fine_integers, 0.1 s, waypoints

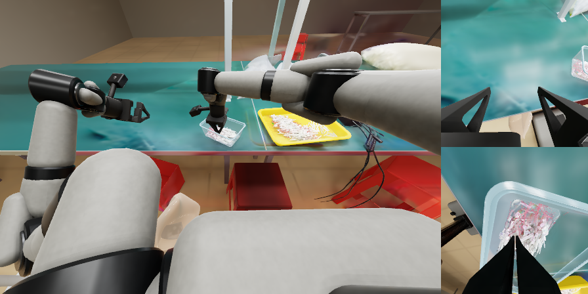R 524 75 36, 0 0 -100, 97 -26 0, 2. L 520 381 133, 69 -15 -70, -21 -98 0, 89. Base. Camera 63 63 424, 69 0 -72, -1 -100 -2
52357,7462,3589,24919,19122,31,215,51952,38067,13254,28105,-2996,11718,8900,0,0,0

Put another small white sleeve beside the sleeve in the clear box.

52430,7390,3599,24880,19078,32,1210,51991,37966,13280,28039,-3026,11664,8899,0,0,-7
